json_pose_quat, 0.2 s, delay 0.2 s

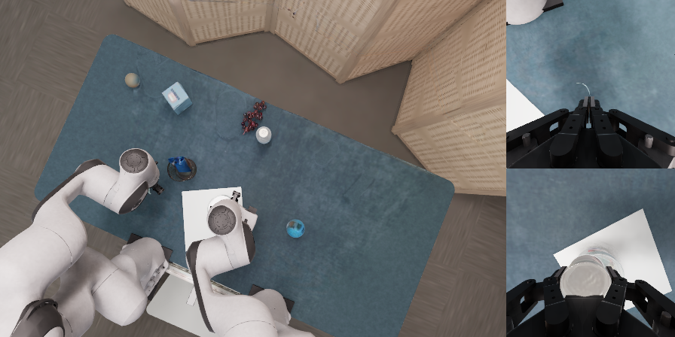R 301 20 115, 0 0 -100, -100 1 0, 54. L 272 318 81, -24 9 -97, 35 94 0, 1. Camera 412 -11 1200, 5 1 -100, 39 -92 1
{"right": {"position": [0.301, 0.020, 0.115], "rotation": [0.000, -0.705, 0.709, 0.000], "gripper": 0.054}, "left": {"position": [0.272, 0.318, 0.081], "rotation": [0.125, -0.174, -0.976, -0.023], "gripper": 0.001}}

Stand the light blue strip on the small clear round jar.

{"right": {"position": [0.287, 0.043, 0.113], "rotation": [-0.001, -0.704, 0.710, 0.003], "gripper": 0.014}, "left": {"position": [0.271, 0.318, 0.080], "rotation": [0.125, -0.174, -0.977, -0.022], "gripper": 0.000}}
